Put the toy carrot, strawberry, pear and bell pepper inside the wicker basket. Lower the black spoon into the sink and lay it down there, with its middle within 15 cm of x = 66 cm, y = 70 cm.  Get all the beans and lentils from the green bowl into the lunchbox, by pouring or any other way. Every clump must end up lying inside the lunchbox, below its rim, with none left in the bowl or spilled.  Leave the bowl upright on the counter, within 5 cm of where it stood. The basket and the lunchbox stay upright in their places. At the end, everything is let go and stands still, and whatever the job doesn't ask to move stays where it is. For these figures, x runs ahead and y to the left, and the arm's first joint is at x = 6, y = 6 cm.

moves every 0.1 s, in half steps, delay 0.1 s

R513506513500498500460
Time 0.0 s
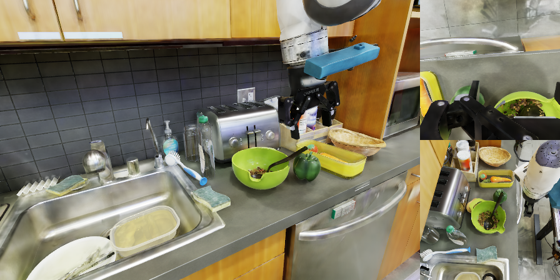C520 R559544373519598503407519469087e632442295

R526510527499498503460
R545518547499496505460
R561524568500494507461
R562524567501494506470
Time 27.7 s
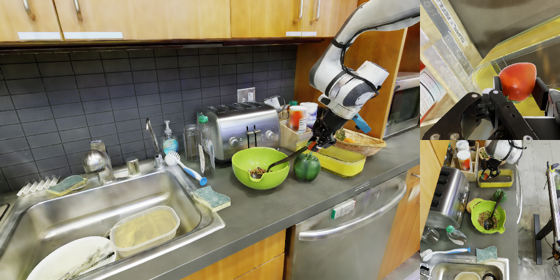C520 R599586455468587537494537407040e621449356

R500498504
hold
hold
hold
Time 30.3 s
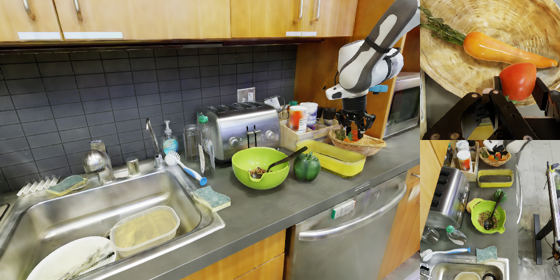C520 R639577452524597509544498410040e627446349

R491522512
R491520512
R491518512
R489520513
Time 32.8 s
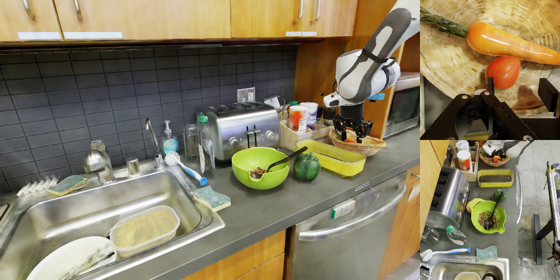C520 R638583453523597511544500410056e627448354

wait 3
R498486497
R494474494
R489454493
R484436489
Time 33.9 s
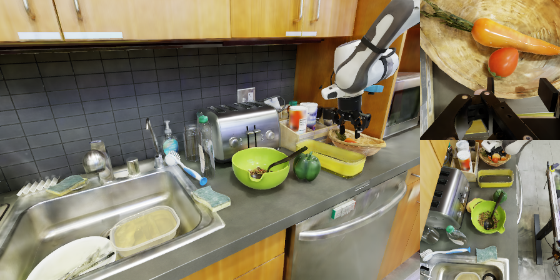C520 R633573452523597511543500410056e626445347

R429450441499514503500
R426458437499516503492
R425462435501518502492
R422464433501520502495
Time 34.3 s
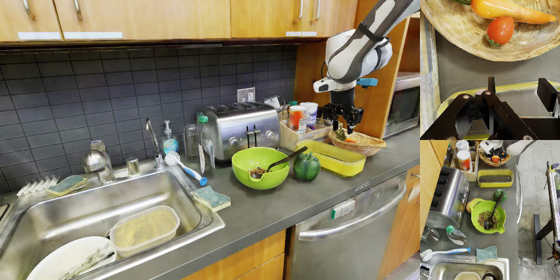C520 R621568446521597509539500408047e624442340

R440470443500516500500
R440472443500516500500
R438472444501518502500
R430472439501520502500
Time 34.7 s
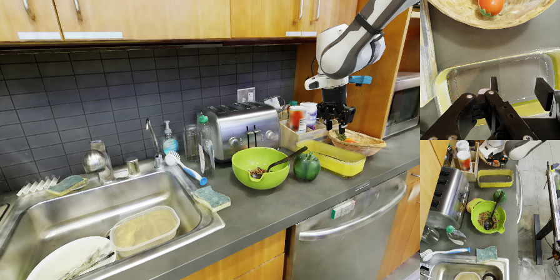C520 R611565439521598507533500406048e623441335

R443476448503518501500
R439476446502518499500
R438476444503518501500
R430476439501520502500
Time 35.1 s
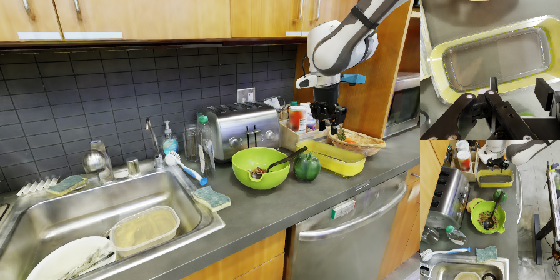C520 R600563433520598505527500404048e622440331

R443478448503516501500
R442478447502518499500
R439478446502518499500
R431478441500520500500
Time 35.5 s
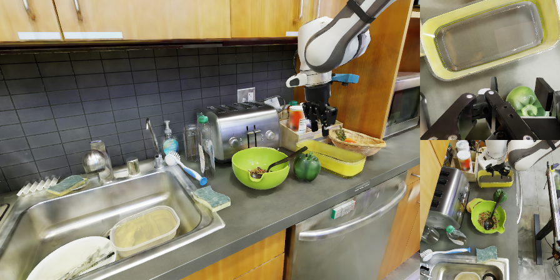C520 R590562426519598504521500402048e621440329

R445480452502518499500
R442480451503518501500
R443480453503518501500
R440480452503518501500
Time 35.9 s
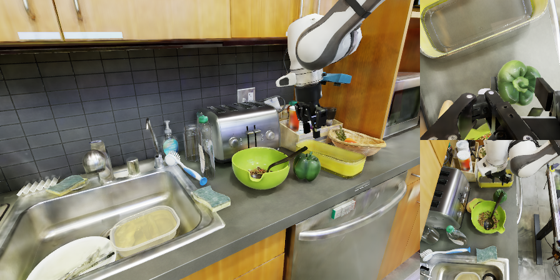C520 R580561420518598502514499401048e620440326

R447480455502518499500
R455480462502516499500
R465480470502514499500
R472480477502512499500
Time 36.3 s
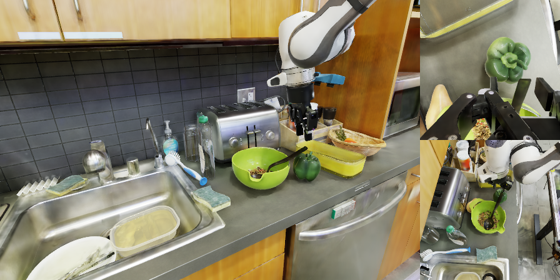C520 R571560414517599501509499400048e620440325

R477482481502512499500
R479482485501510497500
R482482485501510497500
R483482487502510496500
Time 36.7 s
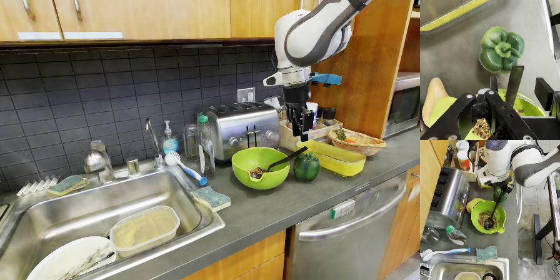C520 R568559411516599500506499400048e619440324

R481484488503510498500
R483486487502508499500
R488486491502508499500
R494486494501506497500
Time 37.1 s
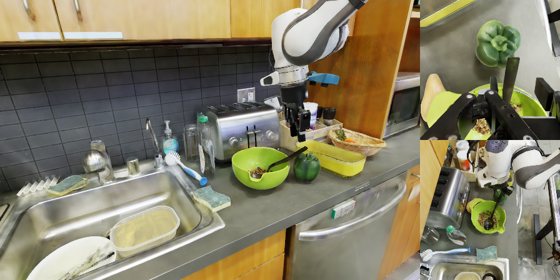C520 R566559410516599500505499400048e619440324

R498486497502506496500
R498486497502506496500
R498486497502506496500
R499486498502506496500
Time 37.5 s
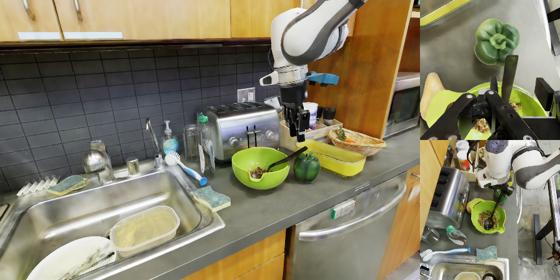C520 R565559410516599500504499400048e619440324

R500488500
R503490501
R505494501
R505498501
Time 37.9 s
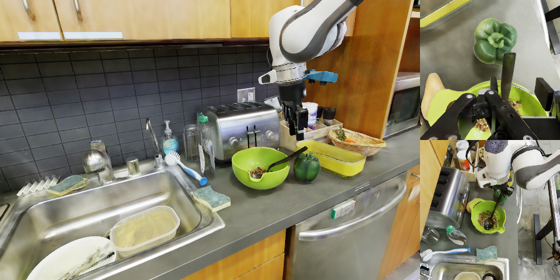C520 R565557409517599500501499400048e619440324

R505500501
R504502502
R504502502
hold
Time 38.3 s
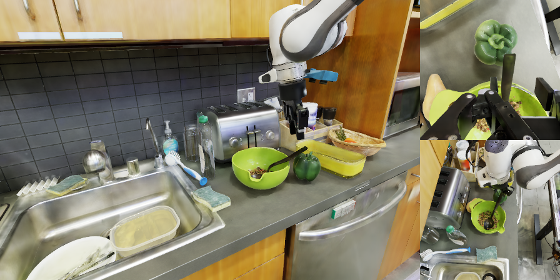C520 R565557409517598500502500400048e619440323

hold
hold
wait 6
R500522500
R501540502500498500500
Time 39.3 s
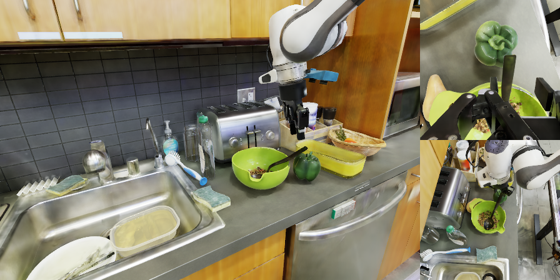C520 R566557409518598500502500400048e619440324

R502558503
R500572507501496502500
R499578510
R502578511
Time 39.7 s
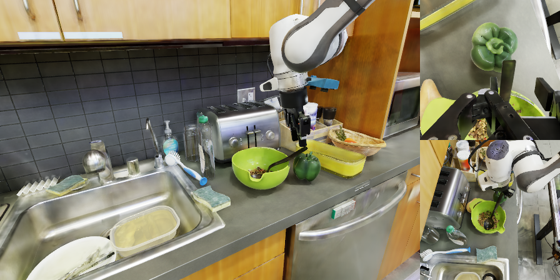C520 R567565408519598500503499400048e618440326

R500566512
R500554512
R497534511
R496520512
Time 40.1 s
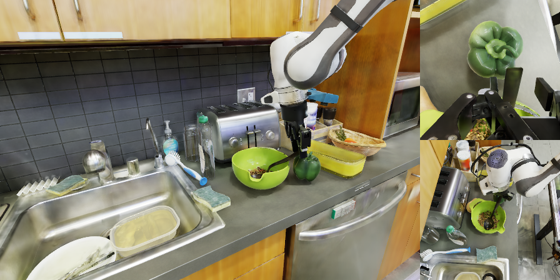C520 R568573408519598500504499400048e616441331

R495510510
R495506510
R495506510
R495506510
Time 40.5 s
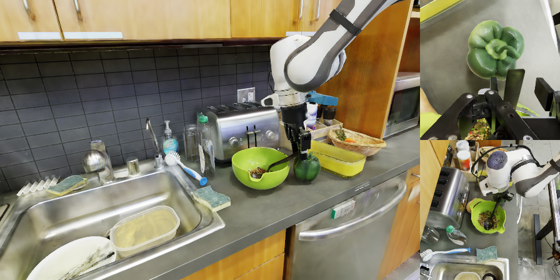C520 R568573409519598500504499400048e616441332

R496506509502500503460
R497506507499500503460
R498506504499500503460
R498504501498500501464
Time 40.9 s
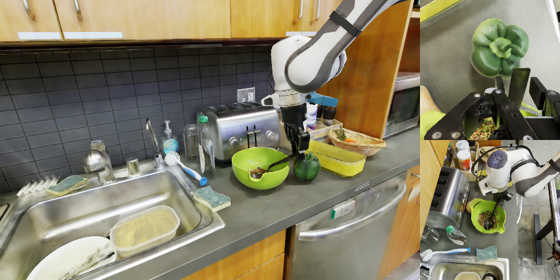C520 R568574410518598501503500400026e616441332

R497500499500500500474
R499498498500500500481
R499498498500500500482
R499498498500500500482
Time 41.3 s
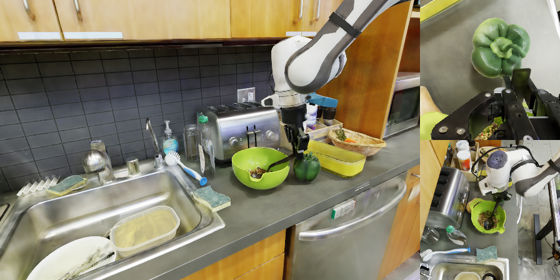C520 R568574410517598501503500400019e616441332

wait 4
R499490498
R499480498
R500464500
R500446500
R502424499
R503408493
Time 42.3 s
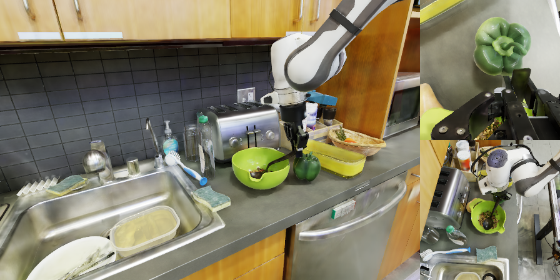C520 R567571411518598502503501400019e617441330

R504392491
R503384489
R503382489
R502386487
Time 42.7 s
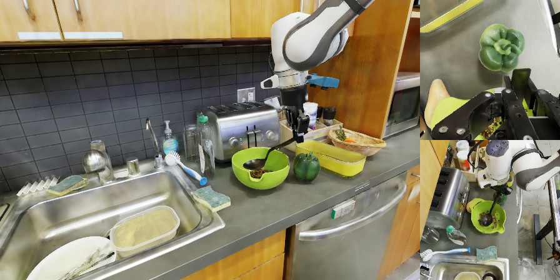C520 R567557411518598503502502400019e619440323

R501418486494496501490
R501448486494496501490
R499476487494498501490
R499488487492498502490
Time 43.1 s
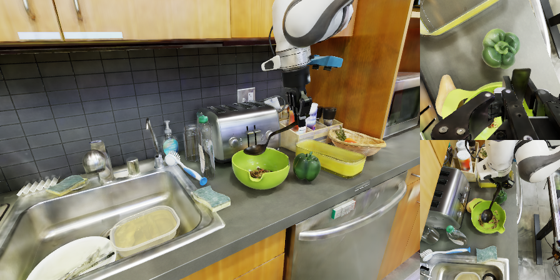C520 R568548411518598504503503400019e621439318

R497492488492498502490
R497492488492498502490
R499492491
R500492496
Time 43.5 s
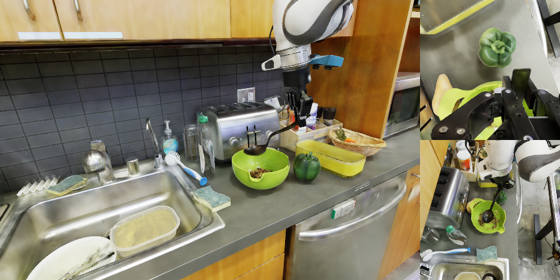C520 R567547410518598501503500400019e621439318

R500494500
R503496501
R503498501
hold
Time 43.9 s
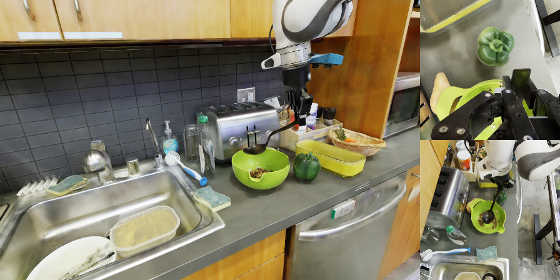C520 R567547410517599500504499400019e621439318

hold
hold
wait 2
R479502492501502502490
R457504484502504503490
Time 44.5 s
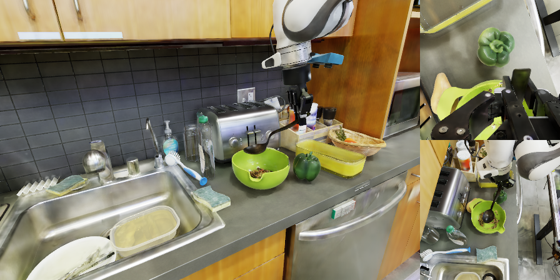C520 R567546410517599500504499400019e621439318

R432506476501508506490
R413508473502512508490
R404512474504514510490
R398518478504514510490
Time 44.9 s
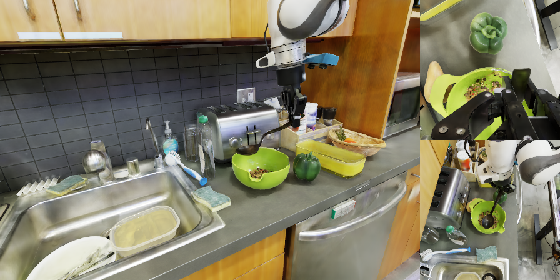C520 R558546404514599499501499400019e620439318

R394524480504516510490
R391528482502516511490
R409528490504514510490
R408530491502514511490
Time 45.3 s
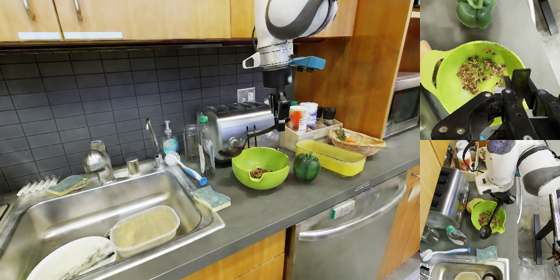C520 R545548399510600500496500400019e618439320

R405532490502514511490
R396534486502516511490
R408530488501514509490
R407534486502514511490
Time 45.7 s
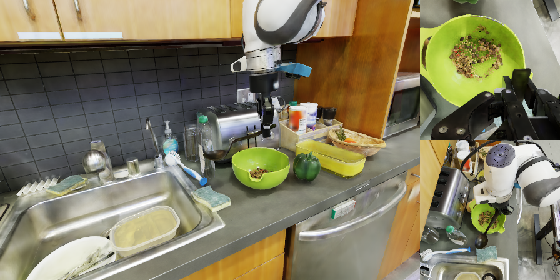C520 R534550396506600500492500400019e615440323

R405536486502514511490
R395540482503514512490
R409536485502512511490
R409540485502512511490
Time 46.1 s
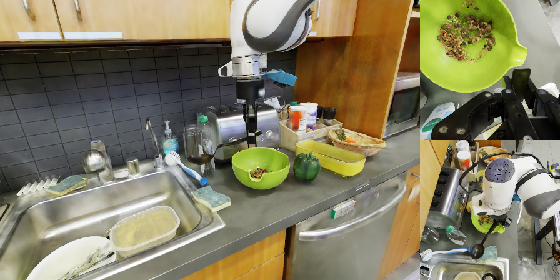C520 R523554392501600500487500401019e612441328

R407542486504514510490
R400546486504514510490
R414542489504512507490
R411548489504512507490
